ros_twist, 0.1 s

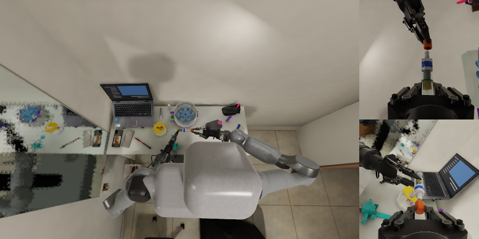R 353 -28 232, 23 90 -37, 85 -1 52, 21. L 349 78 230, 83 -47 29, 33 -1 -94, 24. Camera 29 41 1296, 36 2 -93, 2 -100 -2

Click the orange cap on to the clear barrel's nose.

right_twist: {linear: {x: 0.001, y: 0.020, z: 0.001}, angular: {x: 0.00, y: 0.00, z: 0.00}}
right_gripper: {position: 0.000}
left_twist: {linear: {x: 0.000, y: 0.000, z: 0.000}, angular: {x: 0.00, y: 0.00, z: 0.00}}
left_gripper: {position: 0.000}
